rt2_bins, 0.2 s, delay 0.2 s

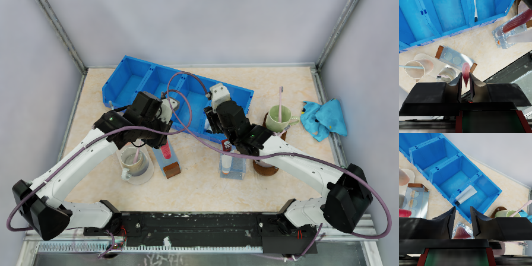R 328 -69 219, 84 31 -45, 41 -90 14, 40. L 240 118 210, 44 -35 -83, -59 -81 2, 18. Camera -159 -26 964, 49 2 -87, 0 -100 -3

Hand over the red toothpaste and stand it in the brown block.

0 134 126 120 129 143 106 138 128 128 128 128 128 128 255
